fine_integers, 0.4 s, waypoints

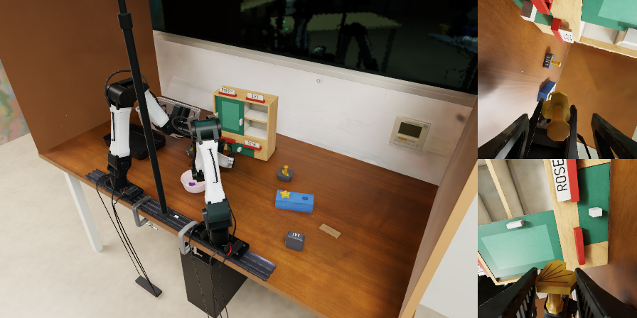R 369 13 118, 99 15 -7, -9 18 -98, 38. L 370 52 129, 37 -89 -27, 33 -14 93, 61. Camera -598 -742 901, 67 47 -57, 57 -82 -1
36940,1292,11837,-11922,12463,-9299,3825,37026,5205,12880,17475,5837,992,6133

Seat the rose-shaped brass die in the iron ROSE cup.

36955,1251,11760,-11986,12470,-9234,0,37026,5205,12880,17580,5855,1091,5623
